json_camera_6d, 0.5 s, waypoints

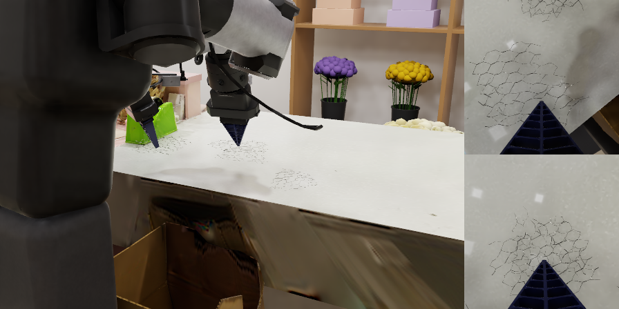R 15 -31 1308, 14 75 64, 94 10 -32, 0. L -173 -25 1256, 38 83 42, 39 27 -88, 0. Camera 400, 0 -95 -30
{"right": {"position": [0.015, -0.031, 1.308], "rotation": [0.302, -0.649, 0.698, 0.943, 0.097, -0.318], "gripper": 0.000}, "left": {"position": [-0.173, -0.025, 1.256], "rotation": [0.839, -0.496, 0.223, 0.392, 0.267, -0.880], "gripper": 0.000}}

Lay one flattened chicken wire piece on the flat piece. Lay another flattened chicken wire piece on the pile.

{"right": {"position": [0.025, -0.014, 1.334], "rotation": [0.314, -0.648, 0.694, 0.939, 0.103, -0.328], "gripper": 0.000}, "left": {"position": [-0.173, -0.025, 1.256], "rotation": [0.839, -0.496, 0.223, 0.392, 0.267, -0.880], "gripper": 0.000}}
